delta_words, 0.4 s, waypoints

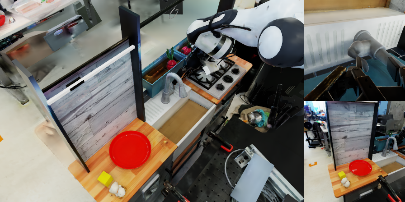R 122 799 747, -53 83 -18, -52 -48 -71, 45. Camera 916, 0 79 62, 100 0 0

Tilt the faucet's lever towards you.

R left 7 down 10 away 12 tipaway 1 cw 1 close 1
